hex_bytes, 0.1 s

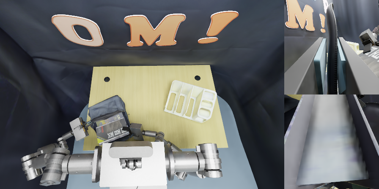R -134 1179 204, -94 28 18, -18 -89 43, 29. L -378 1114 249, 87 -30 40, 45 14 -88, 10. Camera 1334, 0 92 39, 100 0 0

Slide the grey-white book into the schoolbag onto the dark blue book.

80481A7F5800800800BAE800800800800800800F31
